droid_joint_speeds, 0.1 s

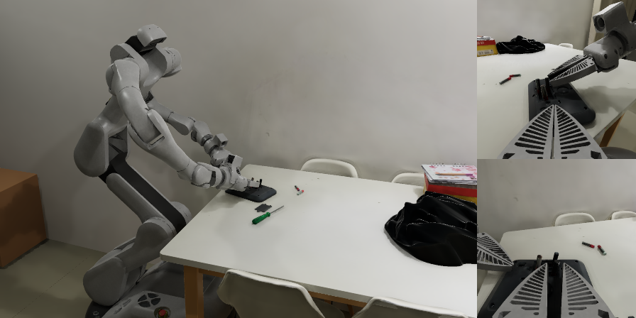R joints 22 -50 -130 -110 54 19 -7, 400 109 49, 30 86 -40, 95 -32 0, 25. L joints 112 15 -14 -128 -7 -2 -32, 312 168 36, 76 -51 -41, -56 -83 -1, 0. Camera 967 -1675 838, -32 89 -34, 94 34 0

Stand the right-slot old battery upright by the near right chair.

[-0.01, 0.03, 0.01, 0.01, 0.00, -0.01, -0.02, 0.78, 0.00, 0.00, 0.01, 0.03, 0.00, -0.04, 0.00, 1.00]
